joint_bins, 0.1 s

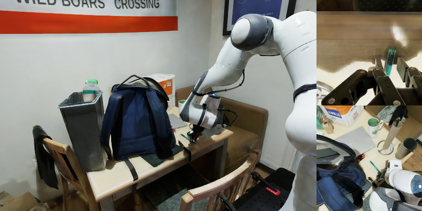R joints -23 40 15 -126 35 189 -51, 590 -127 18, 36 -1 -93, 1 100 0, 30. Camera -61 516 588, 80 -49 -35, -54 -84 -4

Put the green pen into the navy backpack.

128 129 128 128 128 128 128 87
